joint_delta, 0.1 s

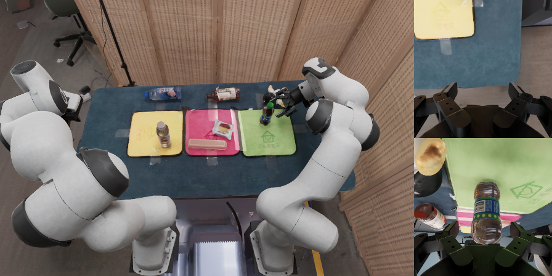R joints -33 48 16 -84 31 99 -2, 611 -314 105, -17 77 -62, -97 -23 -2, 85. L joints 11 -18 28 -134 10 117 79, 342 553 312, -1 1 -100, -100 1 1, 85. Camera -183 23 1161, 50 1 -86, 1 -100 0

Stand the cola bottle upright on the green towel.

R493498492549481447519500
